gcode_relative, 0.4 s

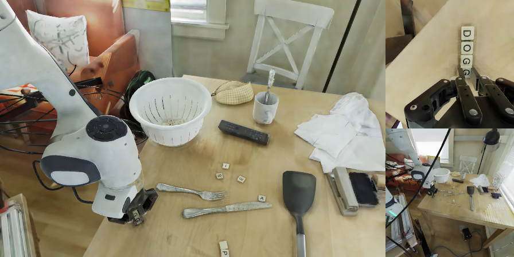R 358 14 15, -1 0 -100, 100 0 -1, 17. Camera 318 -369 680, 36 63 -69, 85 -53 -3

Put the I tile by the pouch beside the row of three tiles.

G91 G1 X-0.1 Y0.2 Z13.6 A0.1 B0.0 C0.5 S33.3
